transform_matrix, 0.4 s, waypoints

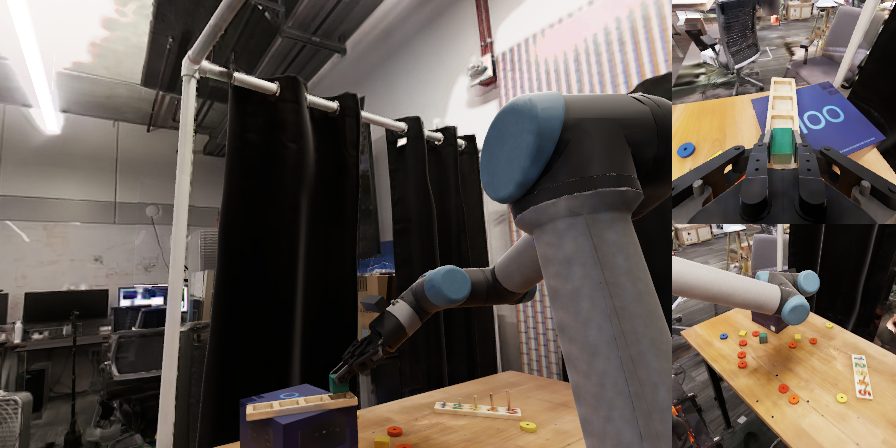R 579 172 178, 13 81 -58, 99 -15 0, 22. Camera -144 500 369, 90 -41 15, -41 -91 -5
matrix: 0.086 0.988 0.125 0.579 0.570 -0.152 0.807 0.172 0.817 0.002 -0.577 0.178; gripper: 0.022

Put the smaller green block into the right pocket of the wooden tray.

matrix: 0.088 0.988 0.126 0.579 0.569 -0.154 0.807 0.172 0.817 0.001 -0.576 0.171; gripper: 0.000
